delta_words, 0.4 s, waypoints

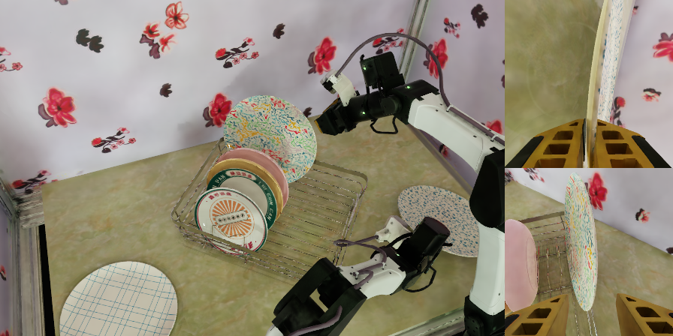R 165 713 818, -66 62 42, 57 5 82, 36. L 415 909 611, 56 51 66, 34 -86 38, 4. Camera 964, 0 73 68, 100 0 0

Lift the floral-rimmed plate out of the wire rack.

R left 3 down 16 away 4 tipnear 2 cw 1 tipright 1 close 1 L right 5 up 22 away 12 tipaway 4 ccw 1 tipright 4 close 4
